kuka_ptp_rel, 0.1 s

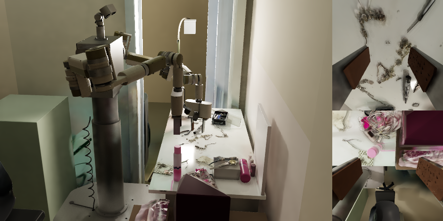R joints 11 35 -113 -81 -95 -121, 423 -359 293, 1 0 -100, 0 -100 0, 83. L joints 15 78 -78 -76 83 45, 505 114 88, 0 -2 -100, -93 38 -1, 57. Camera 523 -1775 890, -10 93 -34, 99 11 0

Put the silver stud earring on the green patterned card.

R: GRIP(83.8)
L: PTP_REL {A1 1.72, A2 1.19, A3 1.75, A4 1.07, A5 -0.68, A6 1.46}
L: GRIP(56.2)
